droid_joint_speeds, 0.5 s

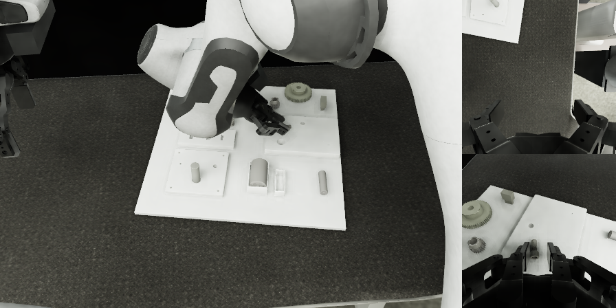R joints 34 36 -7 -110 -46 119 94, 552 -128 49, 11 -71 -70, -98 -17 2, 24. L joints 1 -40 1 -154 0 111 46, 323 255 296, -4 -1 -100, -100 -1 4, 85. Camera -124 14 706, 67 -4 -74, -8 -100 -1

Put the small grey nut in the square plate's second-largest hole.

[0.00, 0.00, 0.00, 0.00, 0.00, 0.00, 0.00, 0.72, 0.00, 0.00, 0.00, 0.00, 0.00, 0.00, 0.00, 0.00]
